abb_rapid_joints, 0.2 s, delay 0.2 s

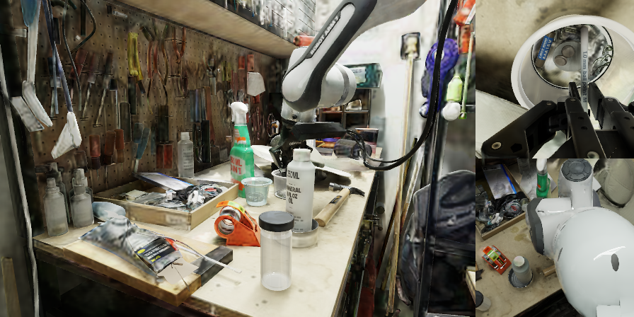R joints -17 19 -10 -118 1 153 9, 579 -305 58, 19 -15 -97, 61 79 0, 17. Camera 313 492 264, 46 -87 -18, -88 -47 -2
MoveAbsJ [-17.2,19.3,-10.4,-117.8,1.5,152.6,9.1], vmax, fine, tool0;
g_MoveTo 16.5;

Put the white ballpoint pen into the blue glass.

MoveAbsJ [-17.6,20.1,-10.0,-117.6,1.8,153.9,9.1], vmax, fine, tool0;
g_MoveTo 0.0;
